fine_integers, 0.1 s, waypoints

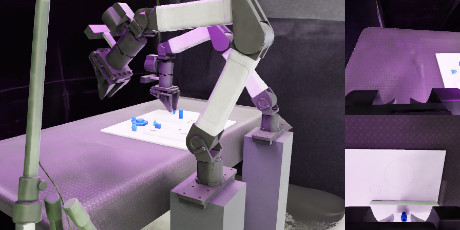R 411 -240 44, 8 0 -100, 1 -100 0, 34. L 311 266 199, 75 -1 -67, 0 -100 1, 28. Camera -328 951 382, 51 -82 -25, -85 -53 0
41098,-24018,4363,-31380,-159,-1191,3382,31131,26596,19920,28554,55,12789,2786

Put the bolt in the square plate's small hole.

40690,-24228,3679,-31371,-189,-884,3490,31141,26591,19861,28600,1,12847,2801
